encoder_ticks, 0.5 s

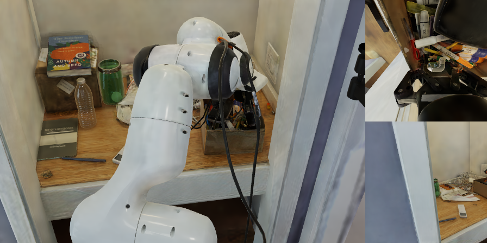R joints -16 46 -12 -86 -13 136 82, 651 -355 81, -3 -30 -95, 100 -9 0, 71. Camera -445 -40 961, 78 -5 -62, -7 -100 0
1871,2577,1917,1075,1895,3592,2981,71

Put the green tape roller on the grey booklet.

1874,2576,1916,1080,1894,3584,2985,11
